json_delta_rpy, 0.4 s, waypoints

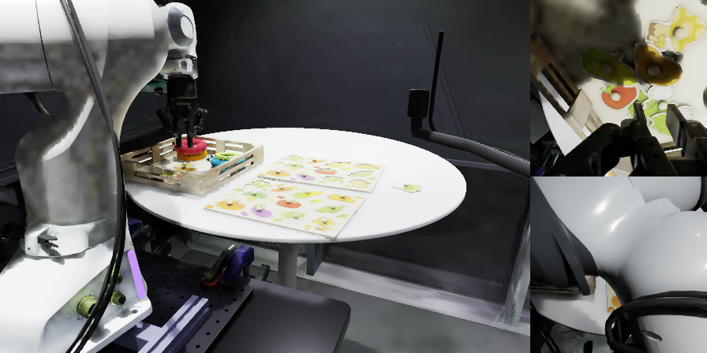R 553 216 85, -25 -16 -95, 84 -53 -13, 27. Camera -346 -408 371, 86 38 -33, 40 -92 0

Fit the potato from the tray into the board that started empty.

{"arm": {"position": {"x": 8.6, "y": 7.7, "z": -20.8}, "rotation": {"roll": -0.1, "pitch": 0.1, "yaw": -2.8}}}
